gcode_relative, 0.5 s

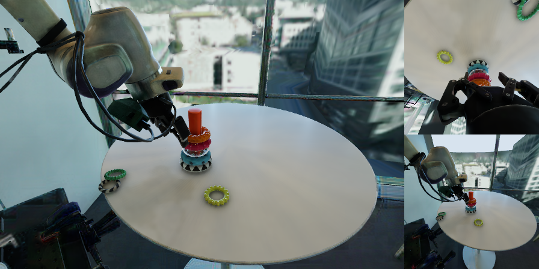R 496 34 118, 34 3 -94, -8 100 0, 88. Camera 223 -436 420, 55 69 -47, 78 -63 -3

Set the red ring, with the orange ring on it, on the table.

G91 G1 X30.0 Y-1.2 Z-29.4 A0.0 B-2.2 C0.1 S87.6
